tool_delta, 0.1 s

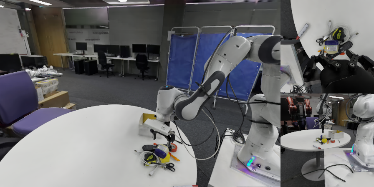R 141 554 625, 1 100 -3, -79 2 61, 88. Camera 681, 1 37 93, 100 -4 0

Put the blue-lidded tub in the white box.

R499491494498498503500
